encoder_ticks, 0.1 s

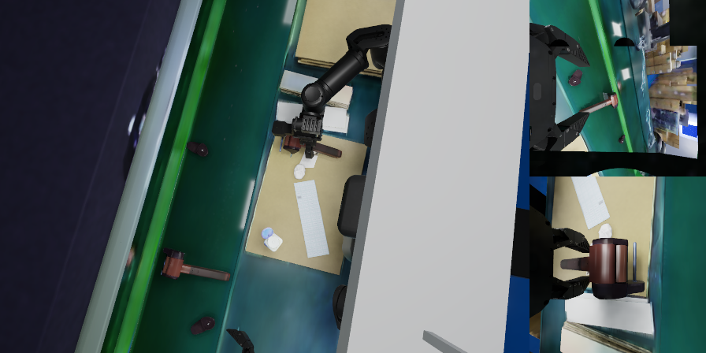R joints -23 -84 44 -135 -160 39 -80, 188 -276 60, -21 0 -98, 2 -100 0, 62. L joints 33 45 68 -134 44 67 -46, 374 454 242, 75 -31 -59, -37 -93 1, 108. Camera 297 104 1308, 4 -17 -98, -98 -22 0
1786,1094,2553,511,222,2492,1143,62,2425,2557,2824,529,2551,2807,1519,108

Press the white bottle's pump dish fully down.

1785,1092,2553,510,221,2493,1144,64,2425,2557,2824,529,2551,2807,1519,108
